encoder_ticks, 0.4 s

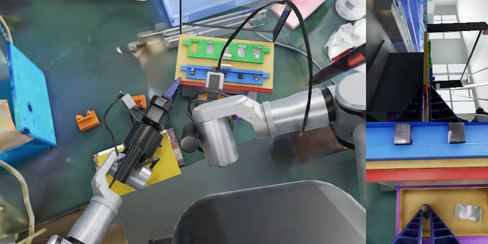R joints -74 -35 88 -104 -36 82 23, 398 -83 60, 52 -13 -85, -25 -97 -1, 12. L joints -16 18 -35 -72 10 -23 -9, 468 -1 106, 82 -57 0, 0 0 100, 8. Camera 152 36 919, 24 -4 -97, -15 -99 0
1209,1653,3044,860,1643,2980,2310,12,1867,2256,1646,1232,2165,1784,1951,8

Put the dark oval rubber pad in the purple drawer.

1209,1656,3047,861,1644,2980,2313,23,1867,2256,1646,1232,2165,1784,1951,0
